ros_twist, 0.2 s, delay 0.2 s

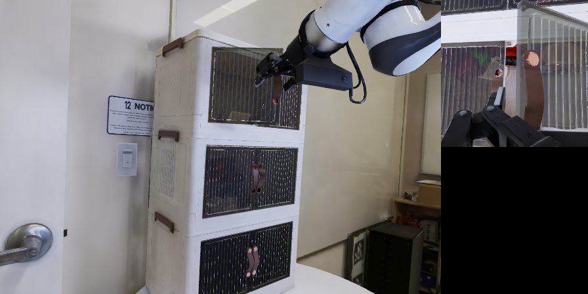R 670 56 680, 89 -18 -42, 19 98 -1, 87. Camera 153 569 540, 82 -57 -3, -57 -82 5

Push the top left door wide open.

twist: {linear: {x: -0.077, y: 0.108, z: -0.002}, angular: {x: 0.00, y: 0.00, z: 0.10}}
gripper: {position: 0.087}
